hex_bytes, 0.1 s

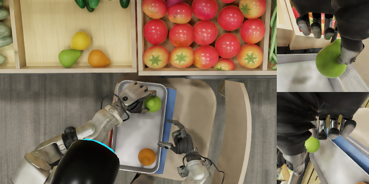R -29 1128 -203, -95 30 11, -28 -60 -75, 69, tips -16 -67 142, -15 -155 136, 5 -90 98, 16 -92 90, 31 -98 80. L -79 1157 -107, 50 80 -32, 46 7 88, 35, tips -16 83 137, -16 132 134, -3 95 93, 11 99 86, 25 101 78. Camera 1457, -10 99 -6, 100 10 0

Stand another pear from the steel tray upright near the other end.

80780A7F980080080014180080080080080080080080080080080080080080080080580780B7E081E7DF98B800800800800800800800800800800800800800800800
